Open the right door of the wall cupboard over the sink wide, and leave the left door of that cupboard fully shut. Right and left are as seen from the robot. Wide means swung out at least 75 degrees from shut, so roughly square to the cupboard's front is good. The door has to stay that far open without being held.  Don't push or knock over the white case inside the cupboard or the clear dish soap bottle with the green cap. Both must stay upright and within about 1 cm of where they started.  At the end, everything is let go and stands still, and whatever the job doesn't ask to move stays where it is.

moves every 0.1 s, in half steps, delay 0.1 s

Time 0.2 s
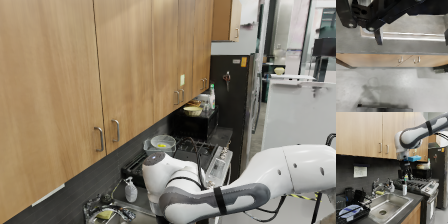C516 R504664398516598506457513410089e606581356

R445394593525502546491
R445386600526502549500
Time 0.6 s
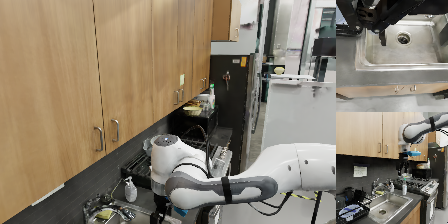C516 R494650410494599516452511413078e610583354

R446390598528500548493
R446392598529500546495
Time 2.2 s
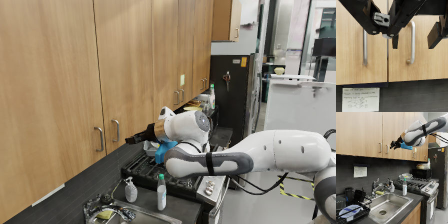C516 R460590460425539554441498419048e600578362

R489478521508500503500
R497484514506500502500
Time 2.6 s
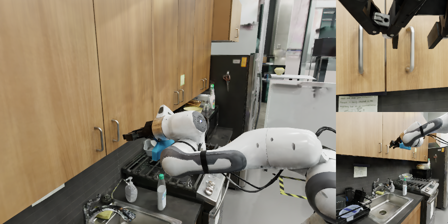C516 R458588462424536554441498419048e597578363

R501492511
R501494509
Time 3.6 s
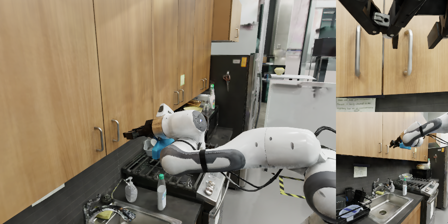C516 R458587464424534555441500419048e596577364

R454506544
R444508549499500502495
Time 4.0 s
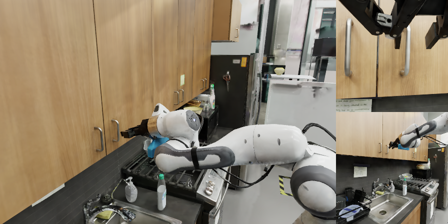C516 R453588470425534556440501420040e590576368

R448500529
R456498523
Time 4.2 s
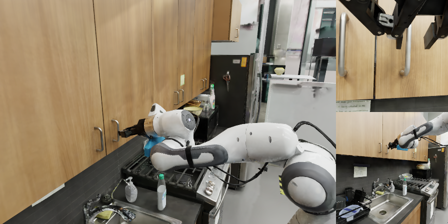C516 R449588473425534556441502420038e587576371

R462498519
R473496510
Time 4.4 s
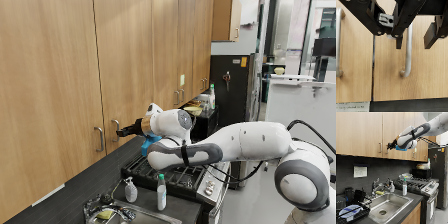C516 R447589475425534556441502420038e584576373

R477496507
R478496503
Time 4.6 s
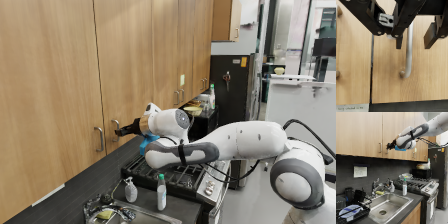C516 R445589477425534556441502420038e582576374

R478498503
R477500505
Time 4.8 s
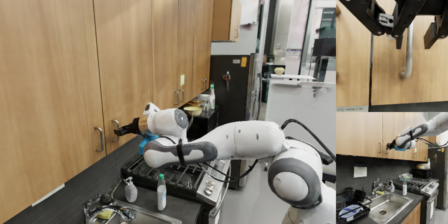C516 R444588477425534556441502420038e581576375

R477500505
R480500502
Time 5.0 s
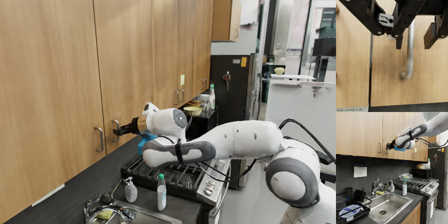C516 R443589478425534556441502419038e580576376

R485498499
R489498496
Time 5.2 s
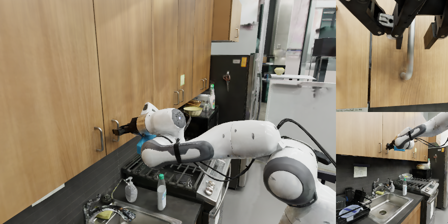C516 R442589479425534556441502419038e579576377

R492498493
R494498492
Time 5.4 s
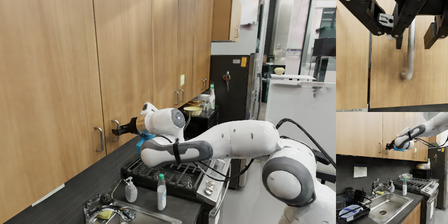C516 R442589479425534556441502419038e579576377

R494498492
R494498494
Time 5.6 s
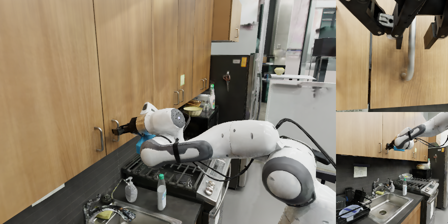C516 R441589479424534556441501419038e579576377

R497500495
hold
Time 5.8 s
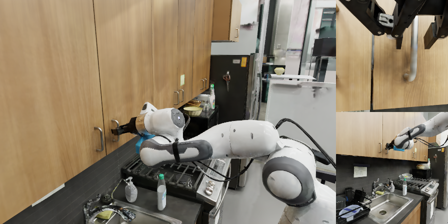C516 R441588478424534555441500419038e579576377

hold
hold
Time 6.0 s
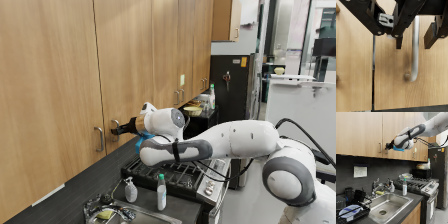C516 R441588478424534555441500419038e579576377

R500502500500500500481
R500504500500500500481
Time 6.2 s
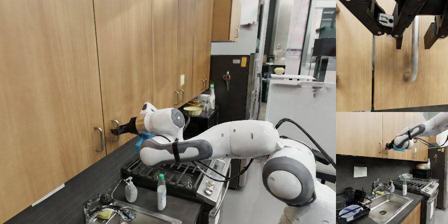C516 R441588478424534555441500419037e579576377

R500504500500500500475
R500506500500500500484
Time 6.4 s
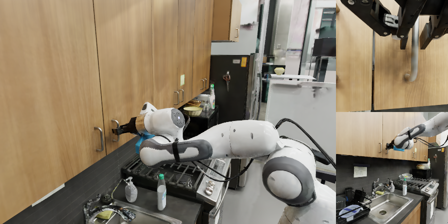C516 R441588478424534555441500419021e579576377

R500506500500500500483
R501506498500500500490
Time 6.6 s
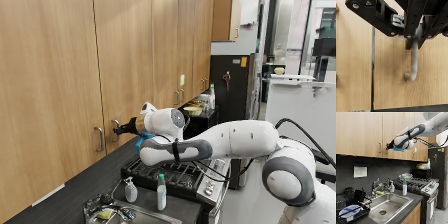C516 R441589478424534555441500419010e579576377

R505506497500500500490
R510506495500500500490
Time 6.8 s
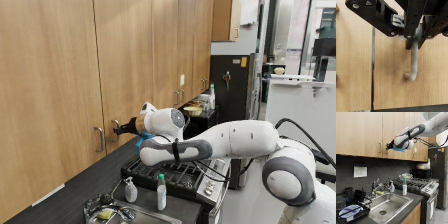C516 R441589478424534555441500419010e579576377

R525506489500498500490
R541506486500494500490
R569506477500492500490
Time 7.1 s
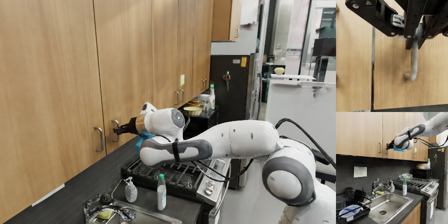C516 R441589478424534555442500419010e579576377

R594506471500490500490
R587506474498492499490
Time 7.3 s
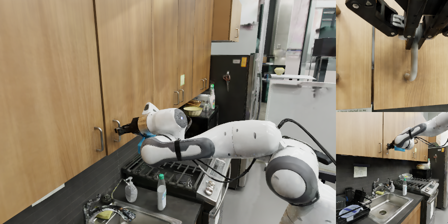C516 R443589477422534553443500418010e582576377

R599506474498490499490
R607506477498490499490
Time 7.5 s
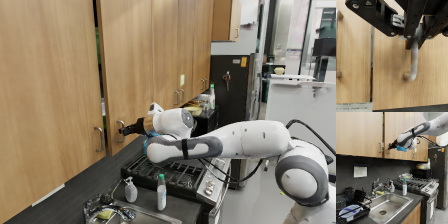C516 R448589476421533552445501416010e588576377

R609506478498488499490
R618506481496488499490
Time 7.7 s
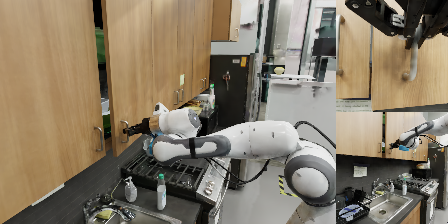C516 R453589475420533550447501415010e594577377

R626506483496488499490
R623506486496488499490
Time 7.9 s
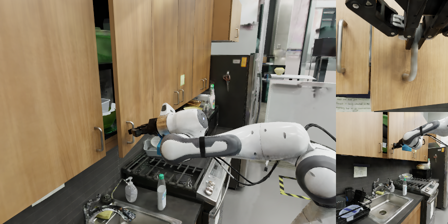C516 R460589474419533548450501414010e601578377

R625506491496488499490
R626506496496486499490
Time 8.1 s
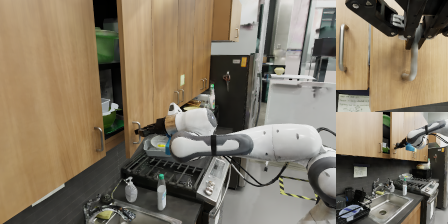C516 R467589473417533546452501412010e608580377

R618506500498488499490
R619504504498488499490
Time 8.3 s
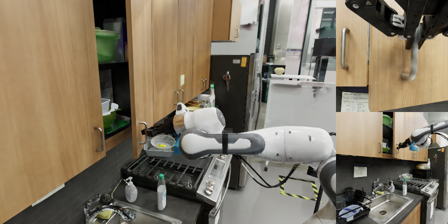C516 R474589473416534543455500411011e616583377

R620504509498488499490
R613504510499488497490
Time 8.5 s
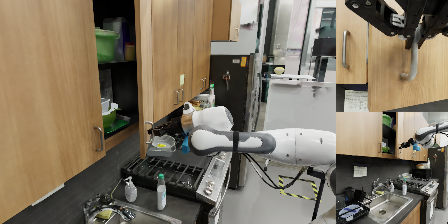C516 R481589473415534540458500409011e623587377

R613504517501488498490
R613504521501488498490
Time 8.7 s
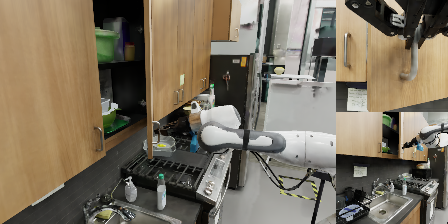C516 R488589474413534537461499408011e629591377

R607504521503490499490
R609504528503490499490
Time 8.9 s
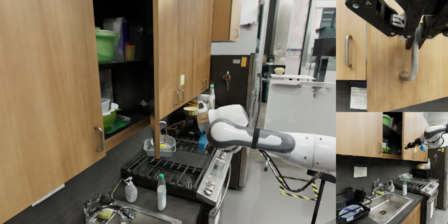C516 R495589475412534534464499407011e634595377

R610504531501490498490
R601504532501490496490
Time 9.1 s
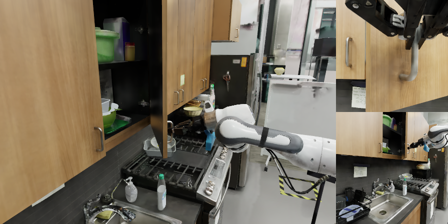C516 R501589477411533531466499406011e638599377

R600504536501490496490
R599504539501488496490
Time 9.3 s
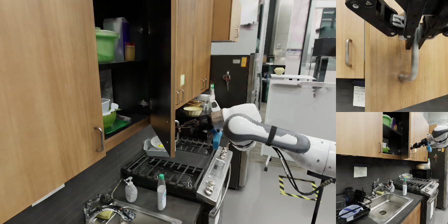C516 R508589479410533529469499405011e642603378

R592504539502488494490
R593504544502488494490
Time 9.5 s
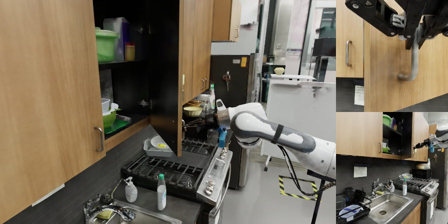C516 R514589482409532526472498404011e645606378

R595504549502488494490
R589504549502490494490
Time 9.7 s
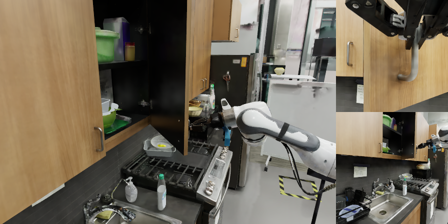C516 R520589484408532523475499403011e647608380

R590504553502490494490
R590504558502490494490
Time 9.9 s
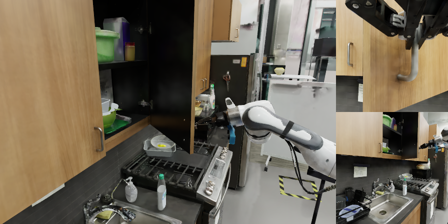C516 R526589488407532520478499402010e648611382

R583504555502490494490
R583504562502490494490
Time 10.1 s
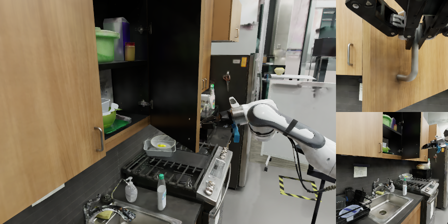C516 R531589492407532518481499402010e649612384

R583504568502490494490
R579504567502490494490
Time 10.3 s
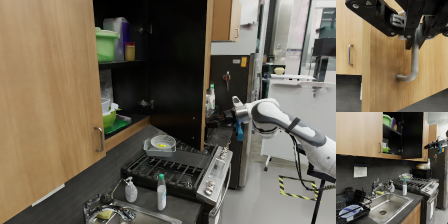C516 R536589495406531515484499401010e649614387

R581504574503490492490
R581504580501492492490
